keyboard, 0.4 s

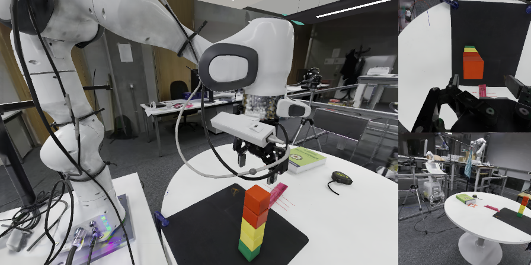R 141 266 356, 1 100 1, -56 0 83, 86. Camera 575, -1 37 93, 100 3 0

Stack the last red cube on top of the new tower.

> a10 r8 w2
